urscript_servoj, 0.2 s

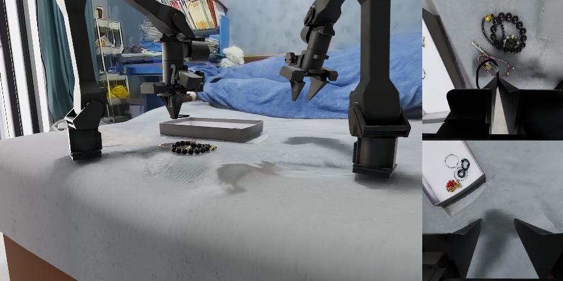R joints -51 98 79 -54 -10 -28, 362 -199 127, 25 23 -94, 67 -74 0, 59. L joints 8 85 59 -64 0 75, 185 152 87, 0 1 -100, -90 44 0, 1. Camera -605 -127 172, 96 21 -19, 22 -98 -1
servoj([-0.8890, 1.7112, 1.3856, -0.9463, -0.1663, -0.4886]) # right
rq_move(80) # right
servoj([0.1347, 1.4896, 1.0244, -1.1101, -0.0032, 1.3119]) # left
rq_move(251) # left

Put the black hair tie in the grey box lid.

rq_move(79) # right
servoj([0.2203, 1.6122, 1.1479, -1.1106, -0.0015, 1.1839]) # left
rq_move(255) # left
